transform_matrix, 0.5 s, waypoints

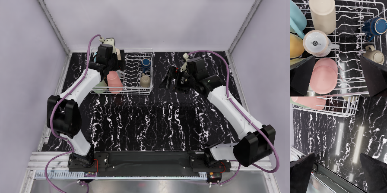R 297 -91 231, 51 57 -64, 15 -79 -59, 88. L 470 177 199, 81 -12 -57, -4 -99 14, 88. Camera -174 12 952, 50 1 -86, 0 -100 -1
right matrix: 0.847 0.148 0.511 0.297 -0.206 -0.795 0.571 -0.091 0.491 -0.589 -0.642 0.231; gripper: 0.088
left matrix: 0.581 -0.041 0.813 0.470 0.091 -0.989 -0.116 0.177 0.809 0.141 -0.571 0.199; gripper: 0.088

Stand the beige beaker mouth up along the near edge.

left matrix: 0.497 0.052 0.866 0.557 0.082 -0.997 0.013 0.193 0.864 0.064 -0.499 0.203
